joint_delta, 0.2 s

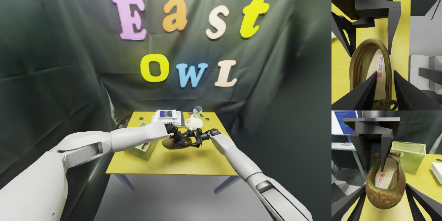R joints -27 -29 29 65 -24 9 87, 593 -120 203, -16 96 -21, 99 16 -1, 77. L joints 68 33 -93 -92 45 39 30, 556 -70 216, 4 -53 -85, -100 -9 1, 34. Torso joints -201. Base. Camera 154 59 847, 79 1 -61, 1 -100 0

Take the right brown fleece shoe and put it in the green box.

R500500500500500500500460 L497494500506499497500501 B500500500
